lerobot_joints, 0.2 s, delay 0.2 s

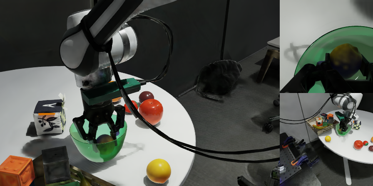R joints -8 51 0 -88 6 126 20, 635 -69 40, -21 10 -97, 51 86 -2, 52. Camera 197 559 576, 42 -79 -45, -88 -47 0
{"j1.pos": -7.6, "j2.pos": 50.8, "j3.pos": 0.1, "j4.pos": -87.7, "j5.pos": 5.5, "j6.pos": 126.0, "j7.pos": 19.8, "grip.pos": 59}

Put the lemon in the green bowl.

{"j1.pos": -8.2, "j2.pos": 51.7, "j3.pos": 0.7, "j4.pos": -87.3, "j5.pos": 6.3, "j6.pos": 127.1, "j7.pos": 19.7, "grip.pos": 13}
